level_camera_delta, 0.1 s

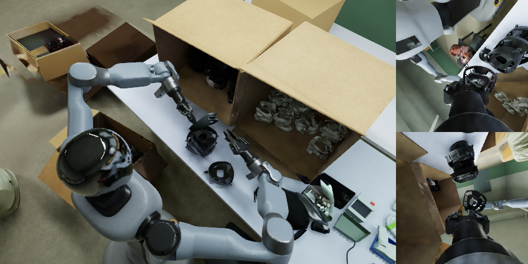R 136 996 606, -61 -13 78, -74 -26 -62, 23. L -15 953 623, 54 35 -76, 39 70 60, 10. Camera 1276, 0 85 52, 100 0 0

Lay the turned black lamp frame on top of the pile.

R500500500500500500501 L514502475495501500490
